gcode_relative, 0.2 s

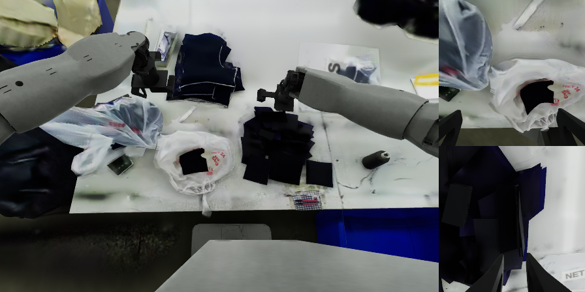R 629 -172 176, 16 3 -99, 98 -11 16, 21. L 595 283 313, 1 -1 -100, -1 -100 1, 90. Base. Head 0 69. Camera 159 62 955, 36 1 -93, 0 -100 -1

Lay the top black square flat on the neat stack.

T1 G91 G1 X-0.4 Y8.1 Z-15.0 A-0.2 B-1.0 C1.4 S22.0
T2 G91 G1 X0.0 Y0.0 Z0.0 A0.0 B0.0 C0.0 S89.4
